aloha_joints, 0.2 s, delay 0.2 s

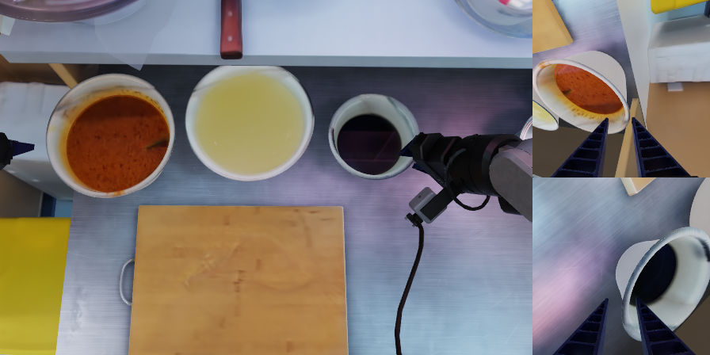R joints -75 -73 88 -85 70 -37 -38, 475 -254 79, 23 37 -90, 49 76 43, 36. L joints -71 92 -78 -77 -52 -56 109, 453 393 180, 25 -31 -92, 23 94 -26, 32. Camera 195 -4 973, 26 1 -97, 2 -100 0
[-1.241, 1.597, -1.353, -1.340, -0.910, -0.972, 1.898, 0.31, -1.312, -1.282, 1.530, -1.481, 1.226, -0.641, -0.662, 0.35]

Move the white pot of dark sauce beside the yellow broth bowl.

[-1.241, 1.597, -1.353, -1.340, -0.910, -0.972, 1.898, 0.31, -1.367, -1.457, 1.512, -1.658, 1.216, -0.697, -0.626, 0.35]
